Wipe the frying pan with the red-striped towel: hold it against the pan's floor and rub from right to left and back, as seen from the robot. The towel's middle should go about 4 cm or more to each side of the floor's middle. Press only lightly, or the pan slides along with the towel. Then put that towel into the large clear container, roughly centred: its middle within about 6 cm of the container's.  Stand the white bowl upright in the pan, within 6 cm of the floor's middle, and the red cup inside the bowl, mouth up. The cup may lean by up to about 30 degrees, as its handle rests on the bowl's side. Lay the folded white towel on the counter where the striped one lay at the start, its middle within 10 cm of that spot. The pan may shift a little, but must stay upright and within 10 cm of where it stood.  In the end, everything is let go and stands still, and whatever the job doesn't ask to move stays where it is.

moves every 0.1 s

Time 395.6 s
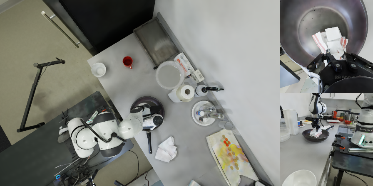C586 R536849221500600499599500512042e466693215

R507497488
R505498490
R504498492
R503498493
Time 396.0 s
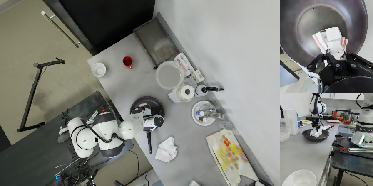C586 R537849220500600499599500512042e466694214

R503497493
R503497493
R503497494
R502497496
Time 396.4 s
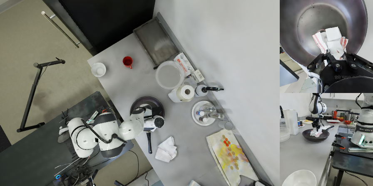C586 R537849219499600500599501512042e466694214

R501498497
R501498498
R501498498
R501498498
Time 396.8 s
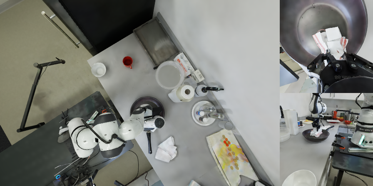C586 R537849219499600500599501512041e466694214

R501498499
hold
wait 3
R500484500500496498490
R500470500500491497490
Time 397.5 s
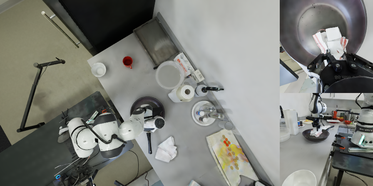C586 R538847219500600500599500514041e465692213

R498451506500485496490
R494437512500481495490
R488432523500479495490
R482432533500478496490
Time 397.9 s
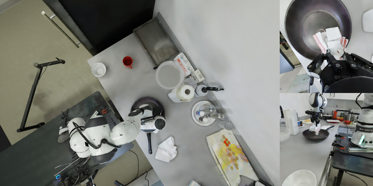C586 R541831222506600502595494531041e456685211

R479442537499479496490
R478452537499480496490
R479463536499481497490
R480471537499482497490
